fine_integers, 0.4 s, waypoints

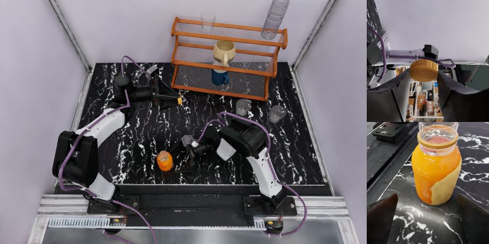R 177 70 38, -35 93 -6, 94 35 -2, 89. L 314 51 309, 15 -99 -1, 2 -1 100, 39. Camera -168 9 967, 50 2 -86, 1 -100 -2
17736,6998,3761,-9879,-13976,-9038,8950,31444,5068,30946,15777,1390,1025,3880

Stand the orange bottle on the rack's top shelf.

17919,9800,3161,-10047,-13755,-9294,9030,31444,5069,30932,15780,1397,1018,1524
